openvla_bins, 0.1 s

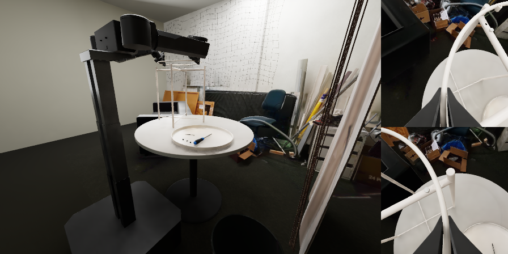R 66 -539 1226, 36 50 79, 78 31 -55, 6. L -256 -614 1441, 48 55 68, 82 -1 -57, 7. Camera 409, 0 -95 -31

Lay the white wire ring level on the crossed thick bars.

128 132 129 128 128 129 0 128 132 129 128 128 128 0
